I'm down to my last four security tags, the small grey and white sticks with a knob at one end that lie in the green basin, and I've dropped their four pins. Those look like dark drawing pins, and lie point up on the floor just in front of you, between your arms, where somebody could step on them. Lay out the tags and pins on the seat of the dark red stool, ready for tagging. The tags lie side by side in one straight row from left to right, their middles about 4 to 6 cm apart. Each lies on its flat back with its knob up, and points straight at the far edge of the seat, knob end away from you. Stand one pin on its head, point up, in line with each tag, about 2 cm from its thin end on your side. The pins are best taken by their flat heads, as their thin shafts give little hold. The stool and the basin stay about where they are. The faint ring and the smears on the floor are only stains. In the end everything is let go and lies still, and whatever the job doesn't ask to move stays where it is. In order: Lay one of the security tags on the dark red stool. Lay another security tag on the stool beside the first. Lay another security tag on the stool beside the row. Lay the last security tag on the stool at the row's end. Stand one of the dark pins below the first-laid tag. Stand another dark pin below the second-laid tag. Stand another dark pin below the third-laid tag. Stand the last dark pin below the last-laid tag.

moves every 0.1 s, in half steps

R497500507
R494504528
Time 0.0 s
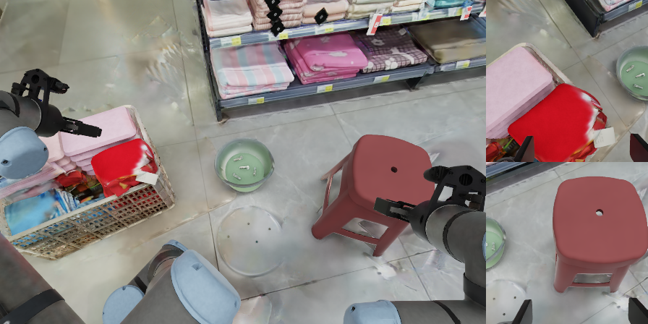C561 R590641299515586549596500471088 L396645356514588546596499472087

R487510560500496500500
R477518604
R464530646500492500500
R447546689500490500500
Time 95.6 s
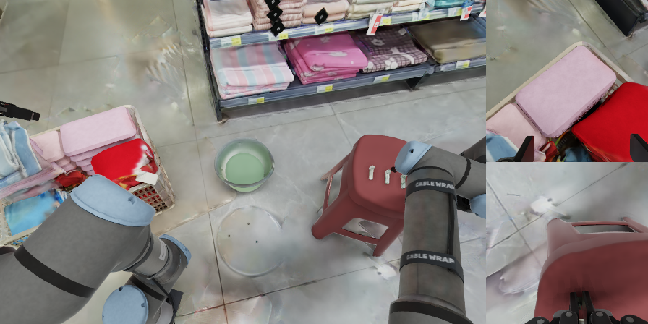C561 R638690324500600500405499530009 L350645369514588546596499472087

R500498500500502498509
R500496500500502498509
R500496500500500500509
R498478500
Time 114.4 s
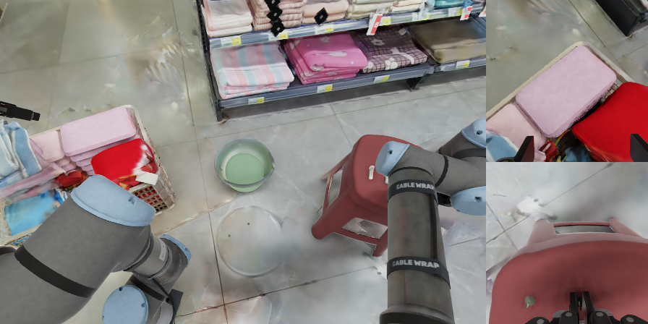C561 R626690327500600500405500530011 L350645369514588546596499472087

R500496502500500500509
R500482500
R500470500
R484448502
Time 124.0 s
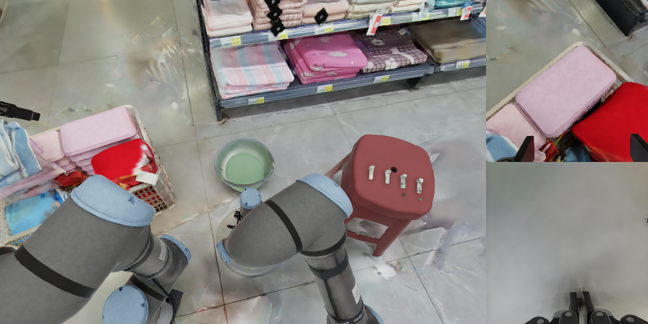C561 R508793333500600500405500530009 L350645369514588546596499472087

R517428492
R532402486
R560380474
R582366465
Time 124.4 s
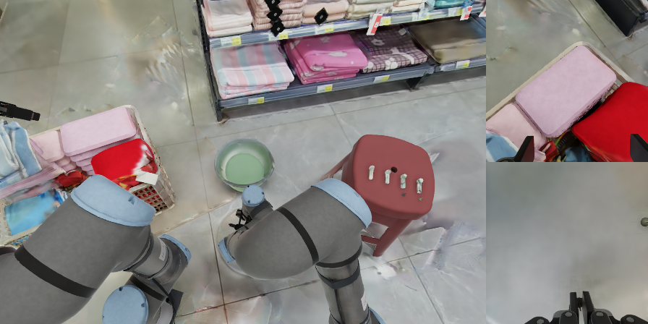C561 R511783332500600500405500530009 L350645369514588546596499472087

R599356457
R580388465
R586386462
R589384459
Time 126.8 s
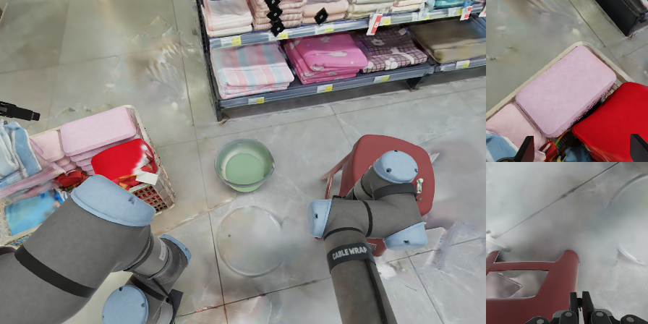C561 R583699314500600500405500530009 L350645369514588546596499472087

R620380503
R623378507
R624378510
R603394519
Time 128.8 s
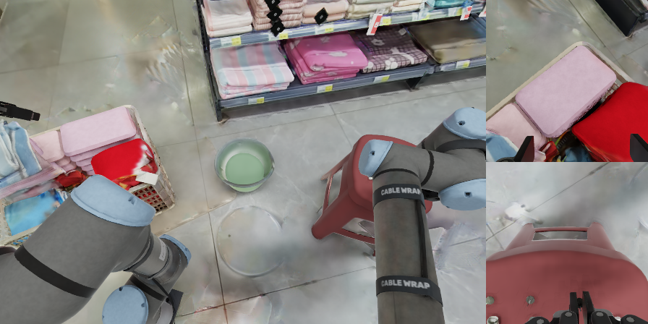C561 R612683328500600500405500530009 L350645369514588546596499472087

R510516516
R509514514
R509514512
R506510509
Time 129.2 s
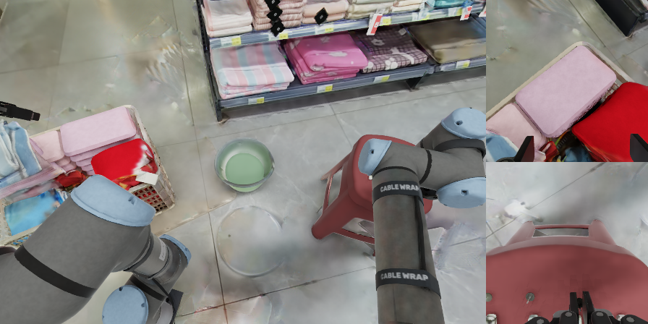C561 R613685330500600500405500530009 L350645369514588546596499472087

R506508507
R504508507
R503510505
R503510505
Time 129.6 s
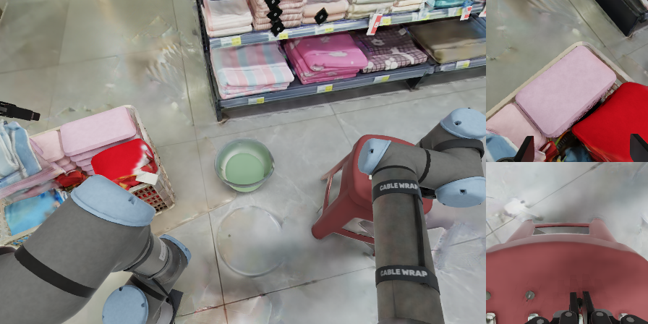C561 R614686331500600500405500530009 L350645369514588546596499472087

R503510503
R503510503
R503508503
R502506501
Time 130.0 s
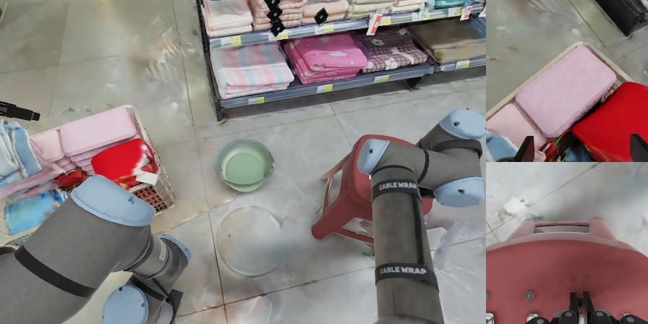C561 R614687331500600500405500530009 L350645369514588546596499472087

R502506501
R502506500
R500508500
R500508500
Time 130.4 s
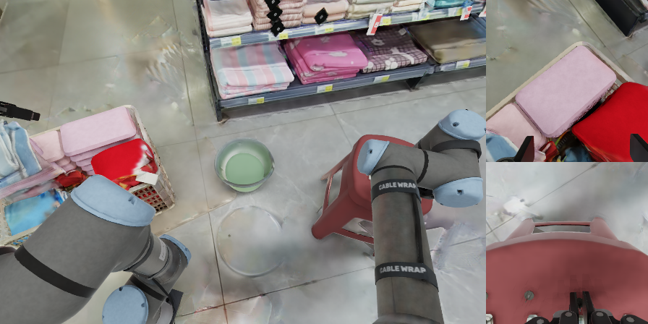C561 R614688331500600500405500530009 L350645369514588546596499472087

R500508500
R500508500
R500508500
R500508500
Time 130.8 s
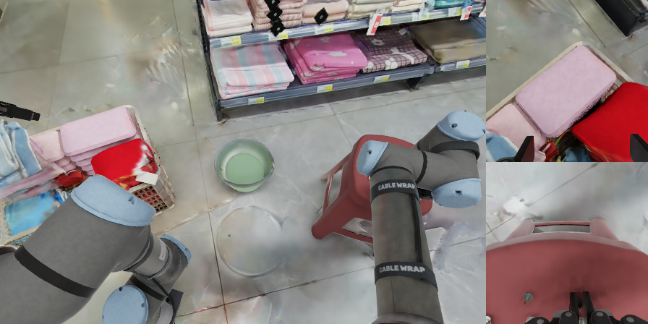C561 R614689331500600500405500530009 L350645369514588546596499472087

R500508500
R500506500
R500504500
hold
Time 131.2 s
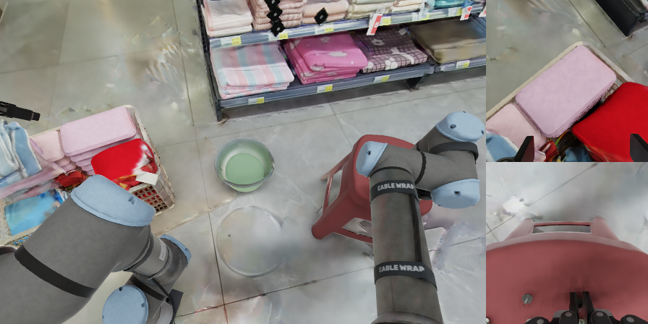C561 R614690331500600500405500530009 L350645369514588546596499472087

hold
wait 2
R500500500500500500514
R500500500500500500509
R500498500500500500509
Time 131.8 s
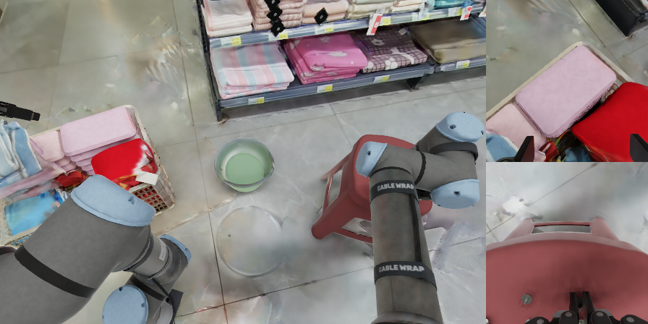C561 R614690331500600500405500530012 L350645369514588546596499472087

R500498500500500500509
R500484500
R500470500
R485446499
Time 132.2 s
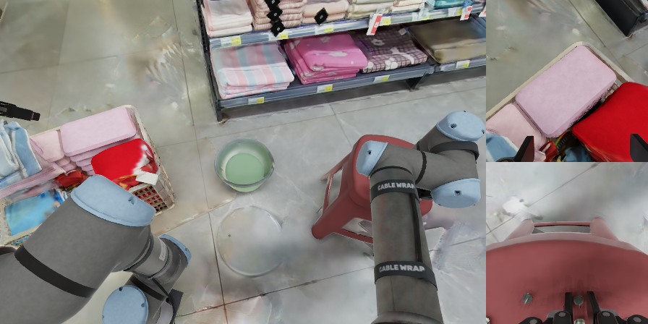C561 R614689331500600500405500530018 L350645369514588546596499472087

R470428497
R439414496
R412406494
R397404491
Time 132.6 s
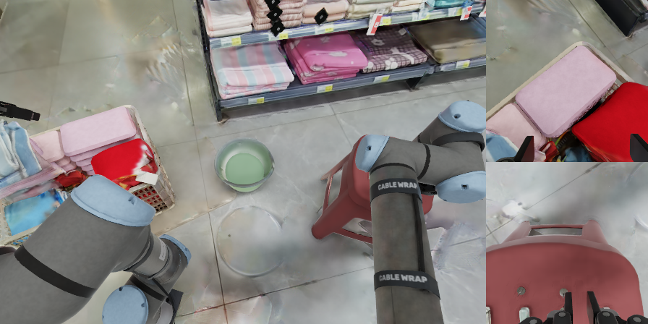C561 R609680331500600500405500530018 L350645369514588546596499472087

R389406491
R397416491
R408426491
R433446493
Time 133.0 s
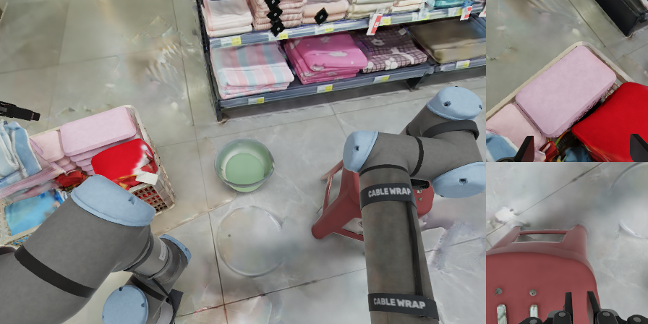C561 R596670330500600500405500530018 L350645369514588546596499472087

R456464496
R475478498
R487488499
R494492499
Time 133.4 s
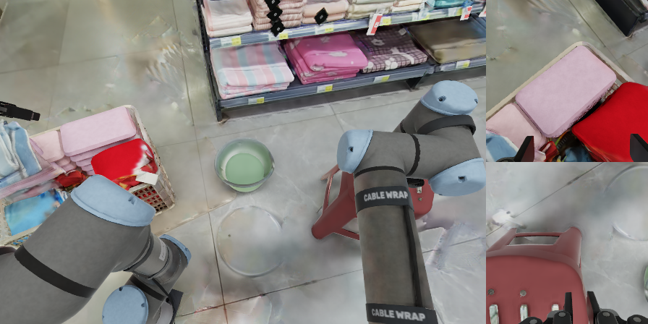C561 R592667329500600500405500530018 L350645369514588546596499472087

R500498500
hold
R504502501
R506504501
R504504501
R504504501
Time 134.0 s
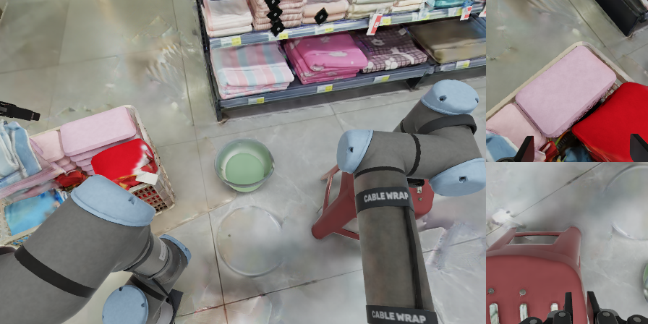C561 R592666329500600500405500530018 L350645369514588546596499472087

R502504501
hold
hold
hold
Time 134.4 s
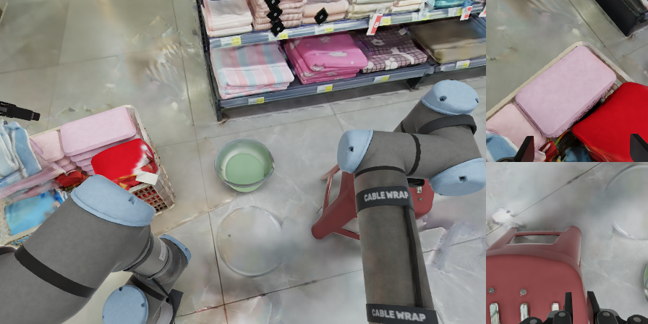C561 R592666329500600500405500530018 L350645369514588546596499472087

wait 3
R491508506
R465532527
R423572557
R370618585
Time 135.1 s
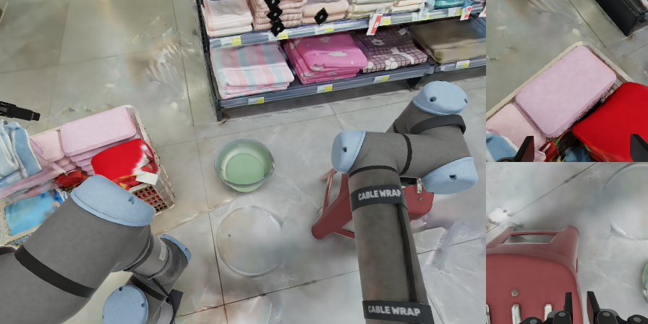C561 R588670332500600500405500530018 L350645369514588546596499472087

R312666603
R336642583
R294674578
R344630553
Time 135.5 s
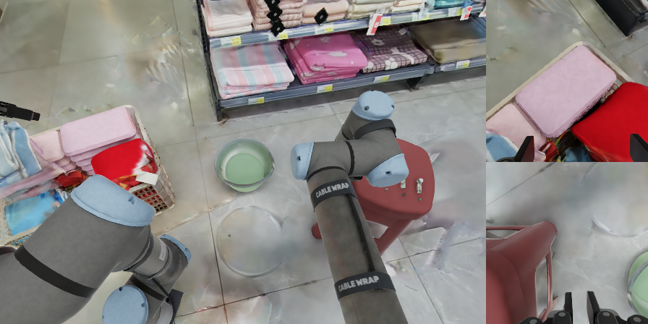C561 R568689343500600500405500530018 L350645369514588546596499472087

R296666543
R344628528
R294668513
R339630504
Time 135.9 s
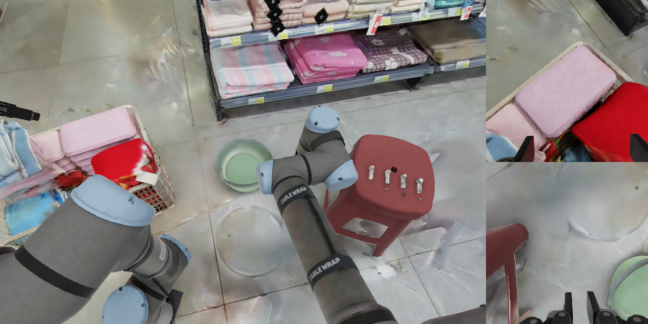C561 R546706348500600500405500530018 L350645369514588546596499472087

R292668480
R341628479
R304660451
R283680421
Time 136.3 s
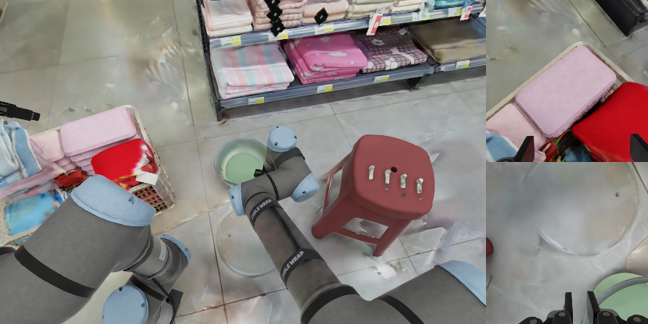C561 R524724345500600500405500530018 L350645369514588546596499472087

R323648428
R315658403
R328654386
R340648375
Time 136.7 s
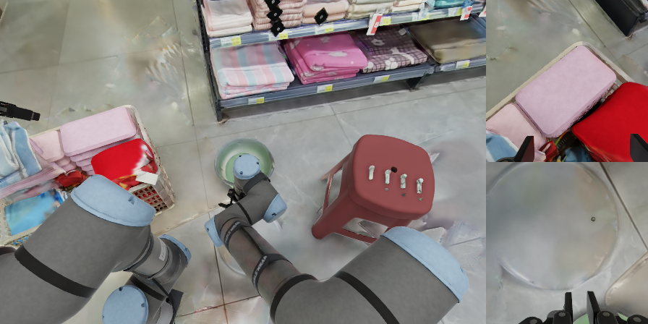C561 R501744334500600500405500530018 L350645369514588546596499472087

R363630378
R399598400
R437564430
R464536459
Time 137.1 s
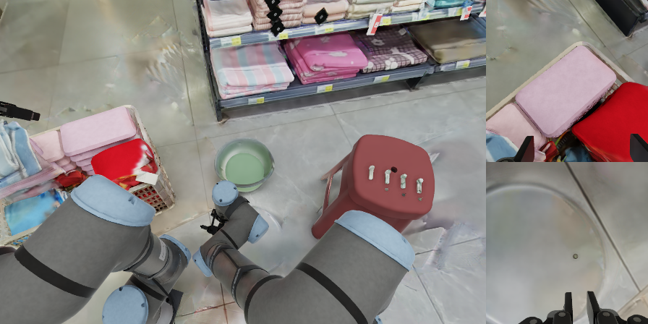C561 R488757322500600500405500530018 L350645369514588546596499472087

R483518479
R491508490
R495504497
hold
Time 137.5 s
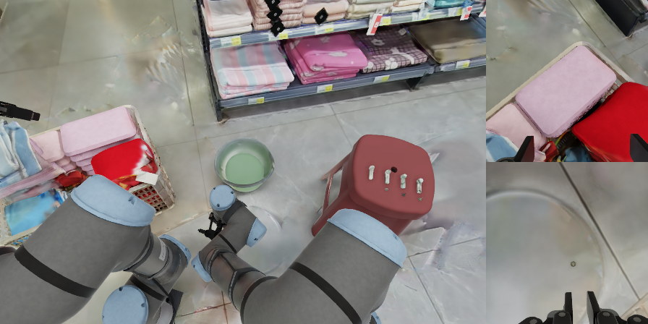C561 R486758320500600500405500530018 L350645369514588546596499472087

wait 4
R499518502
R496566507
R494628510
R497682507
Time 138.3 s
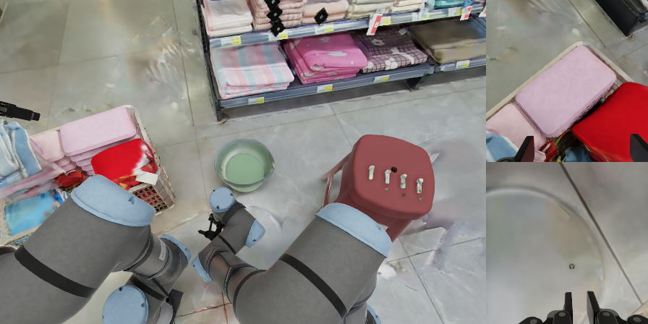C561 R485765321500600500405500530018 L350645369514588546596499472087

R502706500
R507684496
R509632494
R509582494
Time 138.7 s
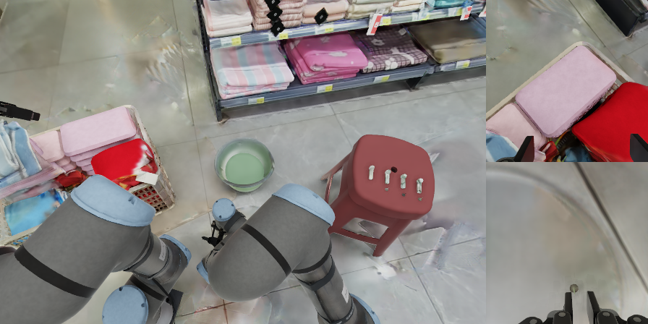C561 R486787320500600500405500530018 L350645369514588546596499472087

R505542497
R504520499
R502508500
R502504501
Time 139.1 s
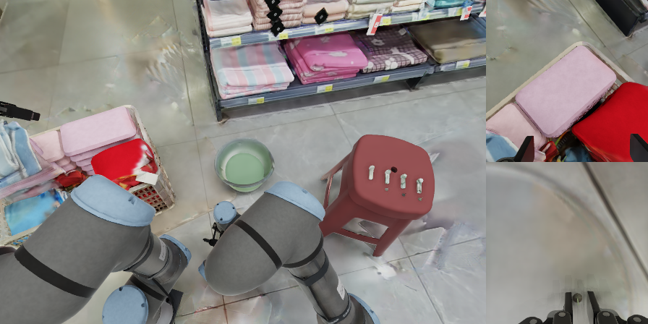C561 R486791320500600500405500530018 L350645369514588546596499472087

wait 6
R500500498
R500502498
R500504498
R500506498
R500508500
R500510498
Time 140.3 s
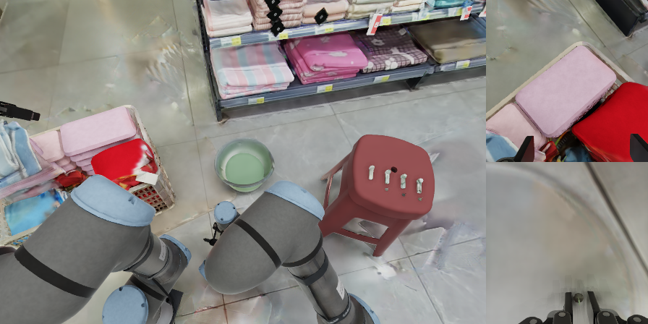C561 R486791320500600500405500530018 L350645369514588546596499472087

R500510498
R498510500
R498510500
R498510500
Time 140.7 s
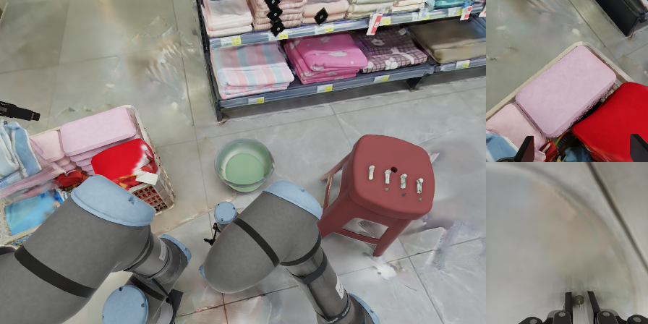C561 R486792320500600500405500530018 L350645369514588546596499472087

R500508500
R500506498
R500504498
hold
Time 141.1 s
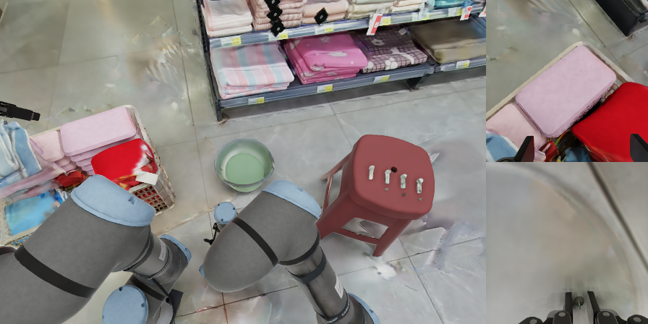C561 R486793320500600500405500530018 L350645369514588546596499472087

hold
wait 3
R500500500500500500483
R500500500500500500483
R500500500500500500483
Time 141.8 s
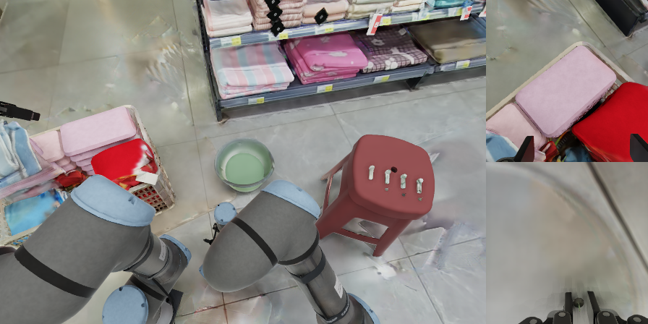C561 R486793320500600500405500530013 L350645369514588546596499472087

hold
R502500500500500498492
R500500500500500498492
R502480500500500498492
R502460500
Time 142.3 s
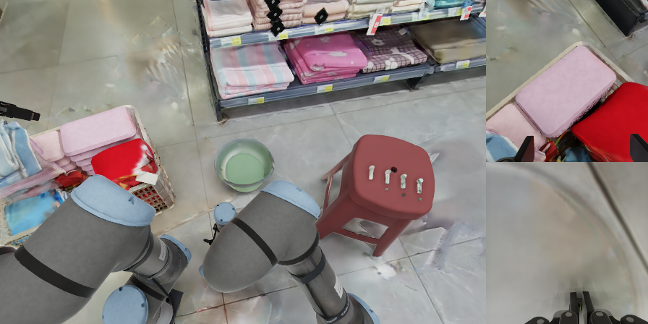C561 R486793320500600500405500530009 L350645369514588546596499472087

R521426501
R535398502
R564374504
R589360502
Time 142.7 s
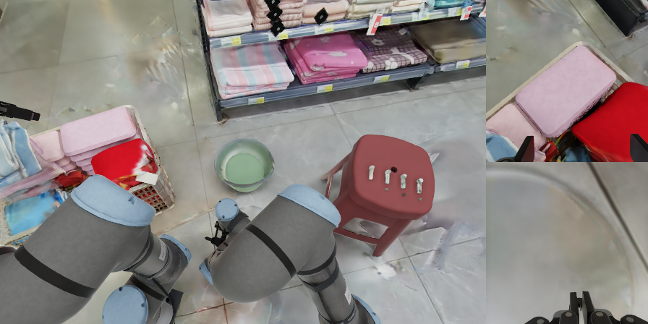C561 R490782320501600500405501530009 L350645369514588546596499472087

R607350502
R586382501
R593380501
R597378500
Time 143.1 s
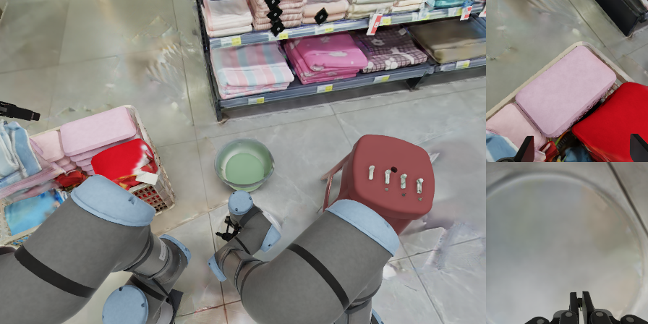C561 R501767320501600500405501530009 L350645369514588546596499472087

R607366502
R617354502
R593386501
R595382501
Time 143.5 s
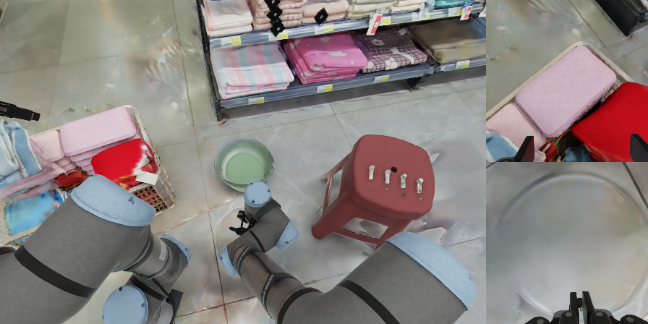C561 R514751320501600500405501530009 L350645369514588546596499472087

R601382503
R612370505
R624360510
R598390508
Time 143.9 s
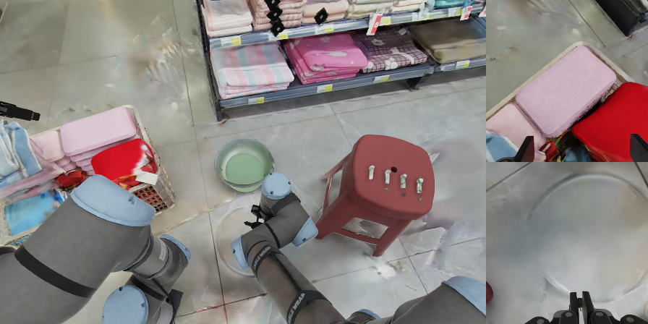C561 R526737321501600500405501530009 L350645369514588546596499472087

R603388509
R609388512
R622378515
R636372518
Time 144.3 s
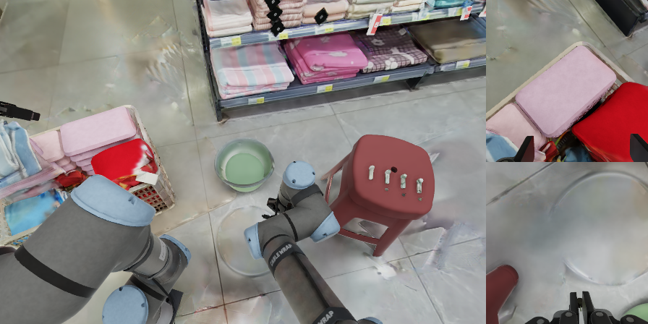C561 R539724322501600499405501530009 L350645369514588546596499472087

R606398515
R611398518
R617396518
R631388523
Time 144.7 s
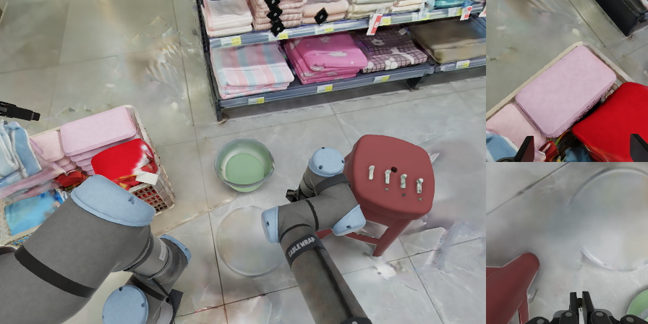C561 R553712324500600499405501530009 L350645369514588546596499472087

R605410519
R613404519
R618400520
R626394522
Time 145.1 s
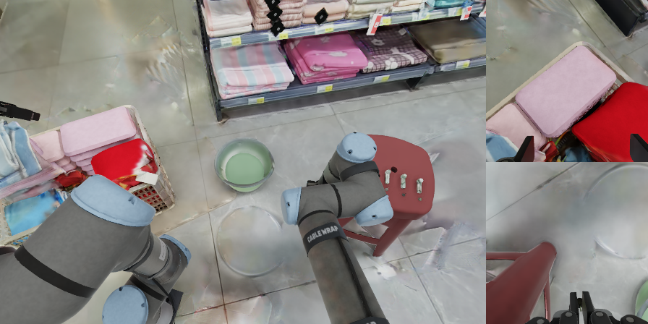C561 R567700327500600500405500530009 L350645369514588546596499472087

R631390523
R618404520
R601418518
R579438513
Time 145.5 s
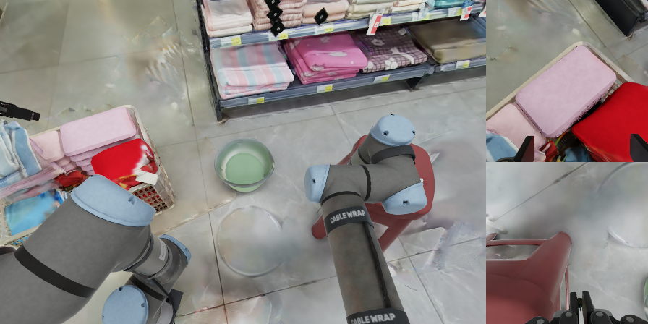C561 R581689329500600500405500530009 L350645369514588546596499472087

R562454510
R554466510
R550476511
R550482511
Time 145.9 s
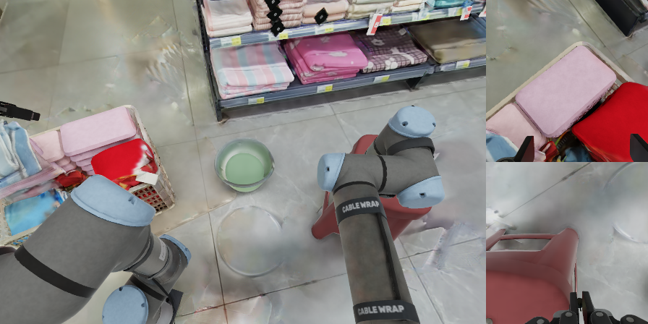C561 R587684330500600500405500530009 L350645369514588546596499472087

R542486511
R542494511
R540498511
R540502511
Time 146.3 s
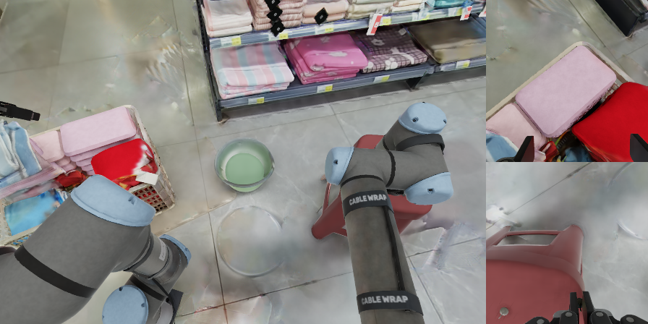C561 R592683332500600500405500530009 L350645369514588546596499472087

R538504512
R535506510
R533508511
R529508510
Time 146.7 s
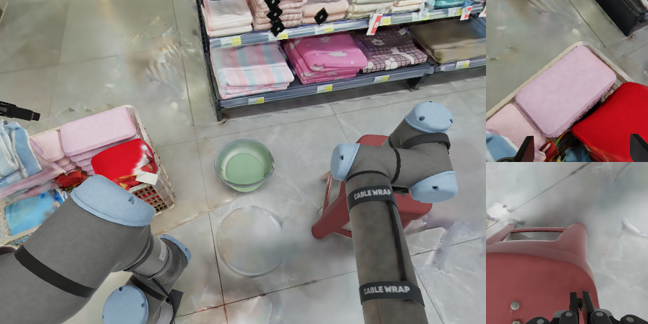C561 R596684333500600500405500530009 L350645369514588546596499472087

R527508510
R525506509
R522506507
R520504508
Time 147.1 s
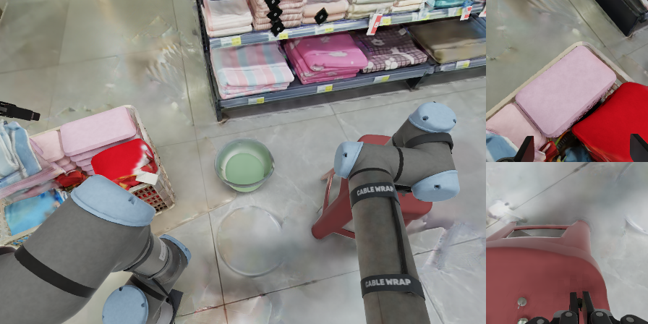C561 R599686334500600500405500530009 L350645369514588546596499472087

R518506506
R515506505
R513506505
R511506504
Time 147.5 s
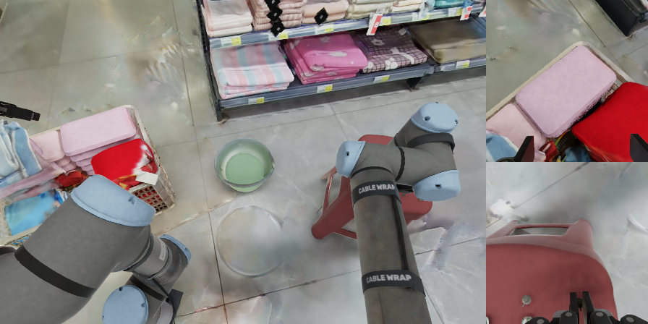C561 R601687334500600500405500530009 L350645369514588546596499472087

R509506504
R509506504
R509506502
R507504503
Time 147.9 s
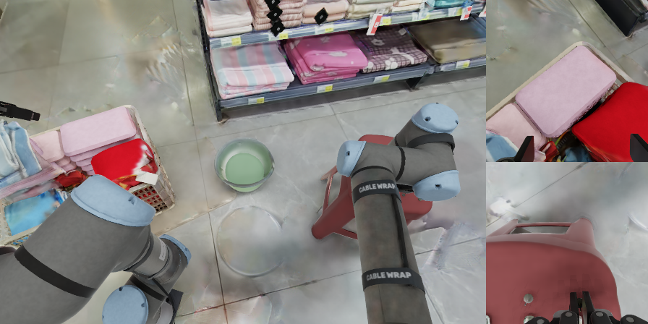C561 R602687335500600500405500530009 L350645369514588546596499472087

R504506501
R504506501
R502506500
R502506500
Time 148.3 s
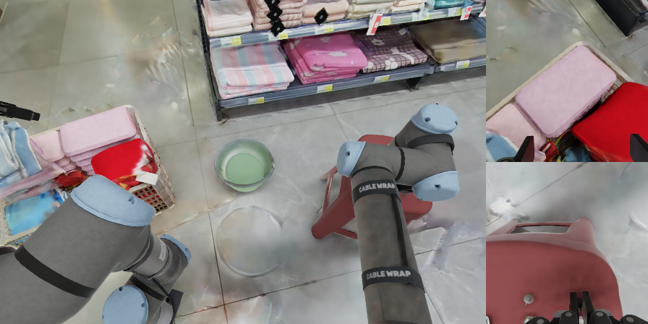C561 R602688335500600500405500530009 L350645369514588546596499472087

R502508500
R502508500
R502508500
R504508499
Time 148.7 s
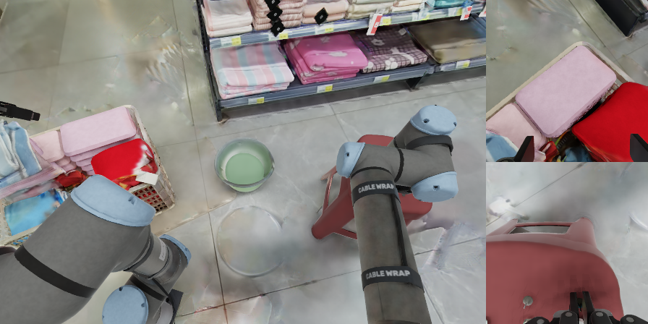C561 R602689335500600500405500530009 L350645369514588546596499472087

R504508499
R504506499
R502504500
hold
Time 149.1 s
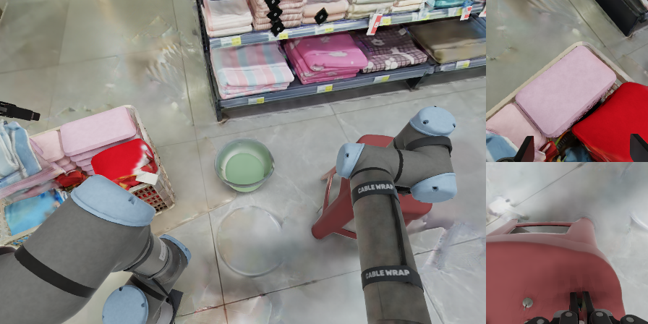C561 R602690335500600500405500530009 L350645369514588546596499472087

hold
hold
hold
R502498500500500500514
R500498500500500500509
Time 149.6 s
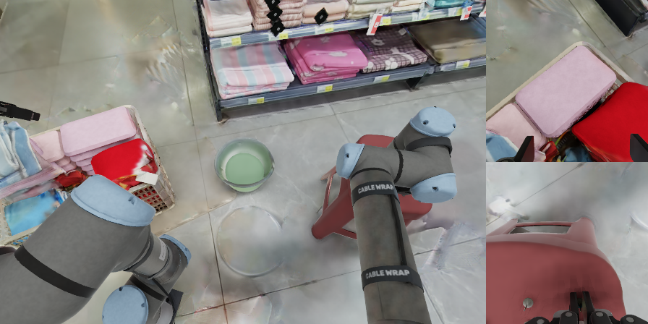C561 R602690335500600500405500530009 L350645369514588546596499472087

R500498500500500500509
R500496500500500500509
R500480500
R500464502
